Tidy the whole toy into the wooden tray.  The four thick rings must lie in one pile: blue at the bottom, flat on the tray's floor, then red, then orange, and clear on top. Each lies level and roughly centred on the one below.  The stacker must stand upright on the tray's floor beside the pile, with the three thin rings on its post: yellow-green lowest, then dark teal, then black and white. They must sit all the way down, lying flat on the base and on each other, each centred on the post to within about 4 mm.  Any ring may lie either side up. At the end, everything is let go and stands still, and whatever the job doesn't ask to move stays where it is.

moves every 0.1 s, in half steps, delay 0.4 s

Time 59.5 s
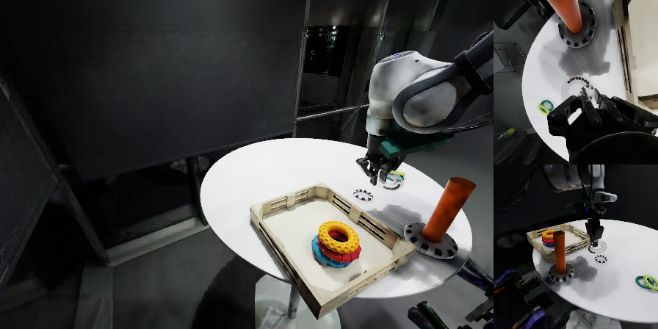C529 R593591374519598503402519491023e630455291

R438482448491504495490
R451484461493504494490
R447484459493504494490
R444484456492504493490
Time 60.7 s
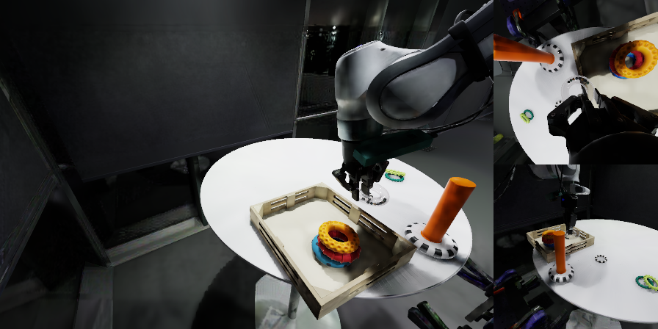C529 R567586351521597493403520484023e624455286

R430496456489504492490
R443498467492506493490
R443500467492506493490
R449500471492506493490
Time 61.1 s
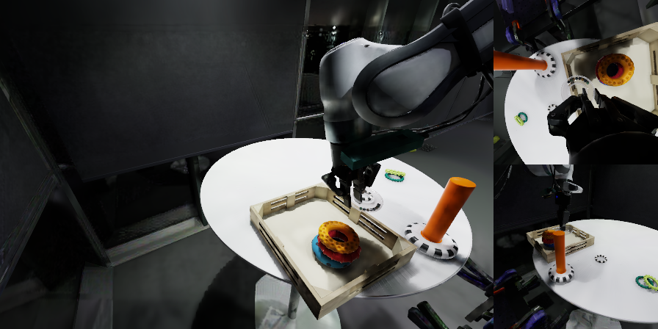C529 R558585344523597489404521481023e621456285

R451500472492506493490
R453500476494506492490
R460500481495506494490
R467502487495506494490
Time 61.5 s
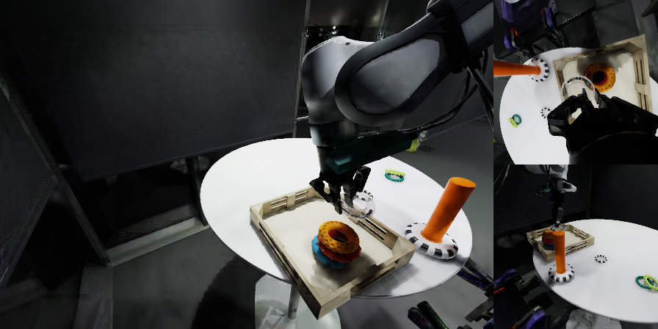C529 R549584337524596486404521479023e617458286

R473502490495506494490
R479502492497506493490
R480502494497506493490
R480502492497508495490
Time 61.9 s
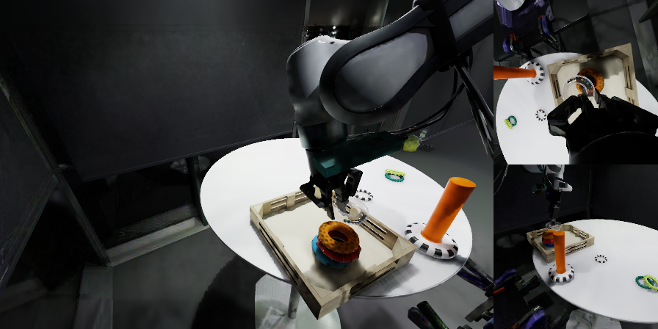C529 R543583333525595484405521478023e614459286

R480502492497508495490
R482502495497508495490
R488502497497508495490
R492502502497508495490
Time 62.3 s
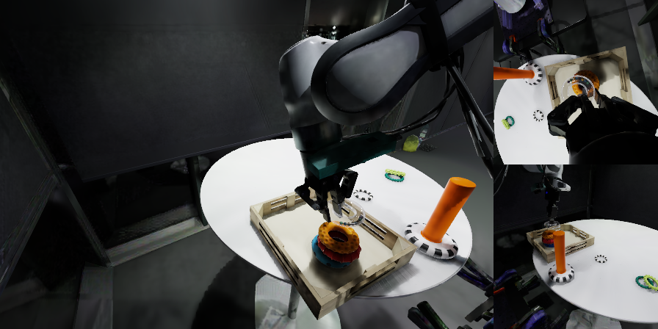C529 R541583331526595483405522477023e613460286

R495504503497508495490
R495504504499508494490
R495502504499508494490
R495504504500506496490
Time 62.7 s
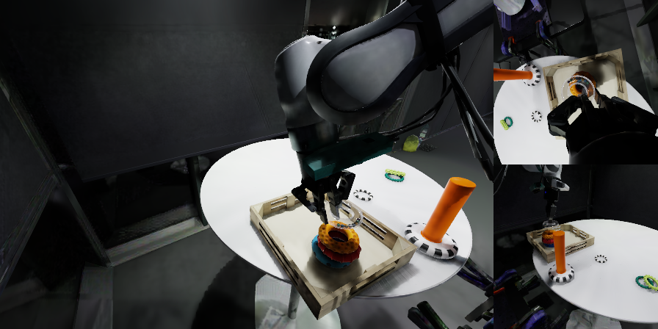C529 R539583330526595482405521477023e612461287

R497502504
R498502501
hold
hold
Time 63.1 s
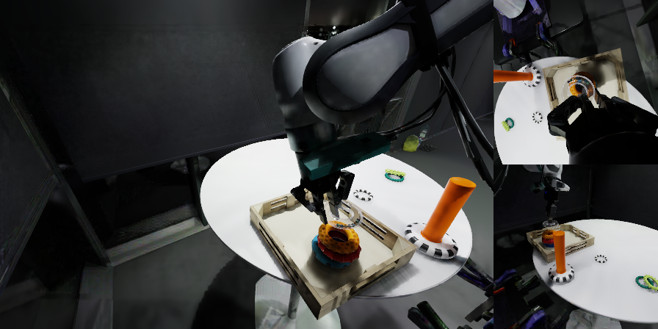C529 R539583330527594481405523479023e611462287

hold
hold
hold
R505508496499500503490
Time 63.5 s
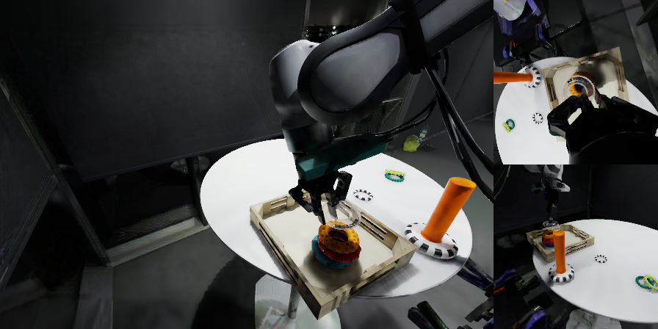C529 R538584330527594481405524480023e611462288

R507518488498500505490
R508530483499500507490
R508540480498500510490
R508542483498500510490
R506540488500500509490
R503532492499500507490
R502526495499500507490
R501518497499500507490
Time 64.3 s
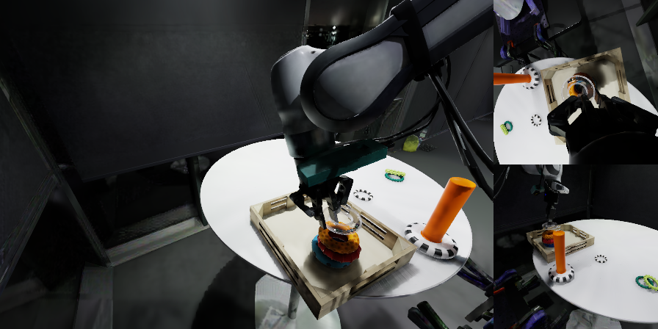C529 R539587329527594481405523480023e610463288

R499514498499500507490
R501510497499500507490
R501508497499500507490
R501508497499500507518
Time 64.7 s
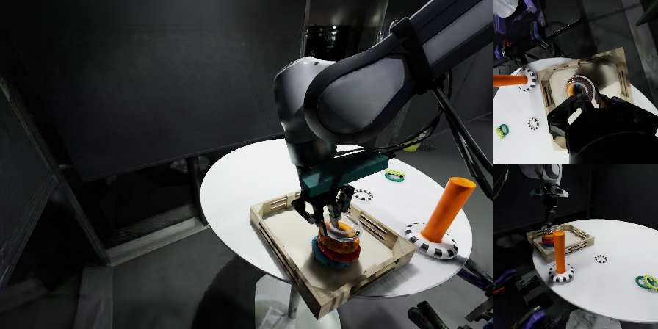C529 R540590328526594480405522480023e610463288

R501508497499500507518
R504506498498500505518
R504502498500500504511
R504498498
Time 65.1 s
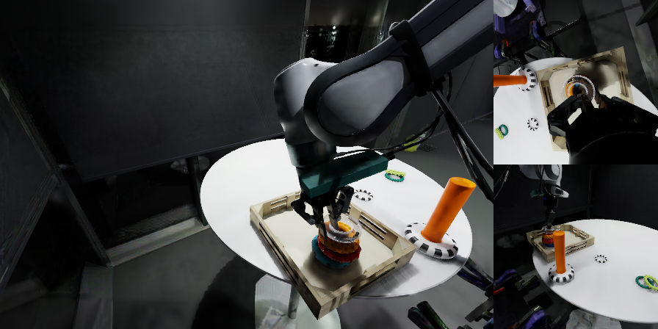C529 R539591328526595481404522480023e610463289

R503496496
R503492496
R501492497
R502494499
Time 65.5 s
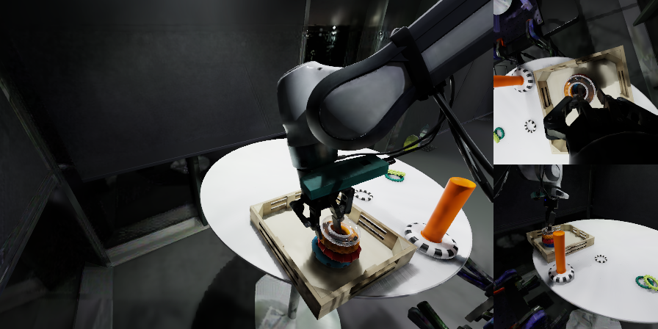C529 R539592328523595480404520481041e610463289

hold
hold
hold
R497488504
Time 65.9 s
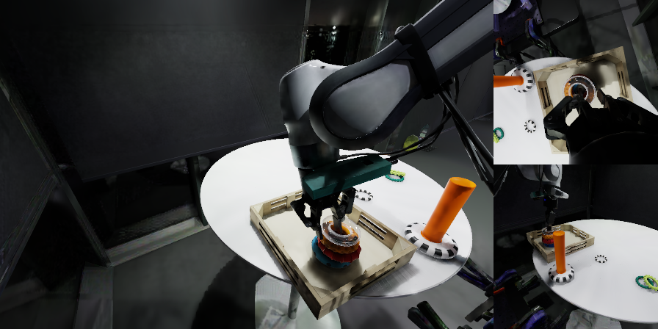C529 R539591328523595480404519480041e611462288

R495472504
R497448504501496502500
R503430501501492502500
R521432488506482508484
R541444474510474513484
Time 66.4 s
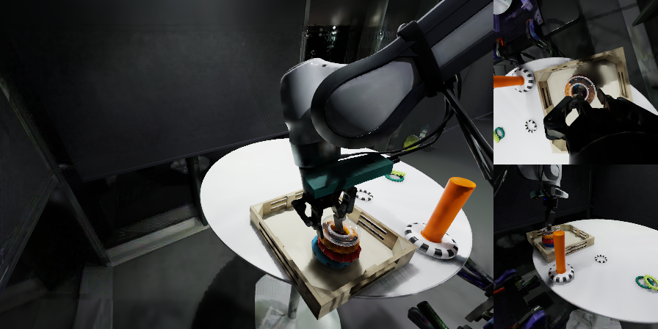C529 R540591328523595481404519481041e612461287

R560466463515466517477
R572484459518462520487
R580498462520458524484
R584504467522458523490
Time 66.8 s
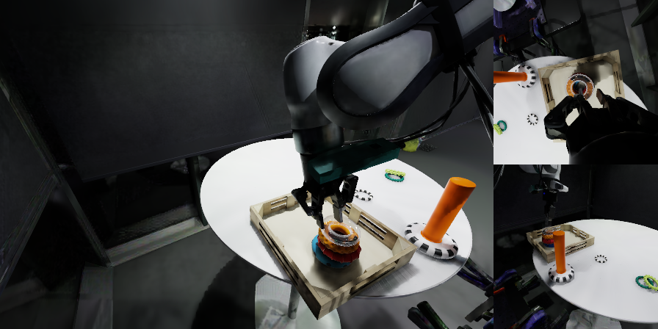C529 R540582328519597484405515474028e617457283

R581510470525458524488
R576514473525458524494
R558508482518468516500
R543514488515474513500
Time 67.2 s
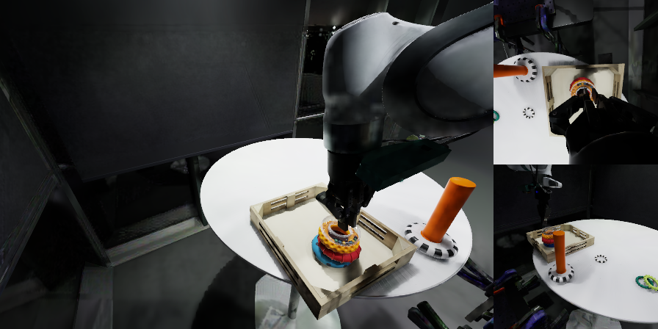C529 R548582322509599494410506457009e627450274

R525518497513478509500
R513524500511480510500
R510524502510484506497
R508522503509486505497
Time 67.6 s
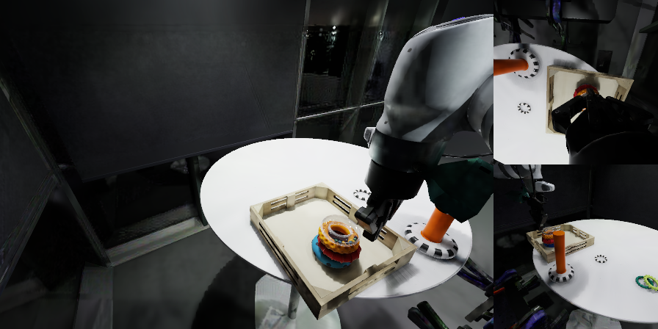C529 R557585318499600503417501444003e635446266

R503514505506488504497
R499514507506490504500
R497514508505490502500
R497516508505490502500
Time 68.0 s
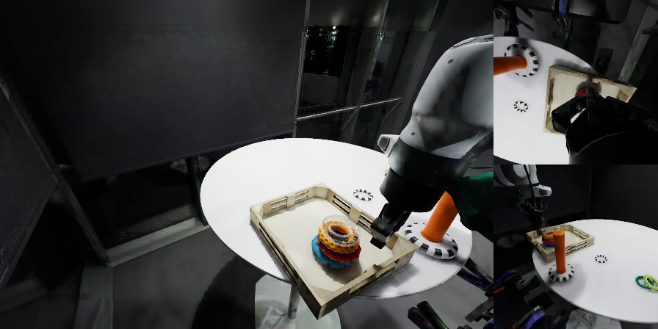C529 R560589317494600507422500438000e636446265

R496520506505490502500
R493516508504492503500
R493514508503494501500
R491510509
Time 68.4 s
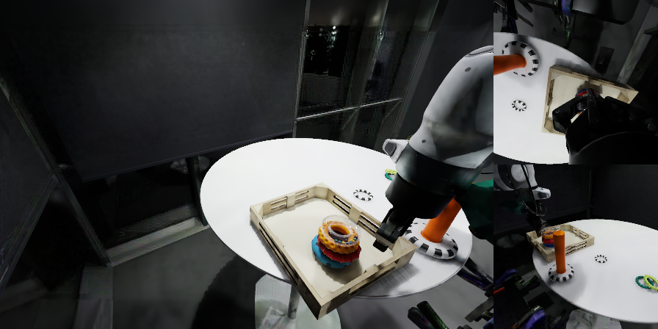C529 R561590317492599509424499435000e636446265

R489508510
R489506510
R489506510
R489506510
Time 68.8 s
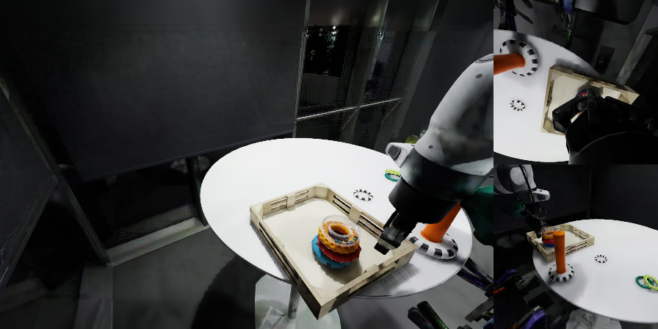C529 R562592316490599510425499434000e636446265

R489504510
R491502509
R493500508
R495500504
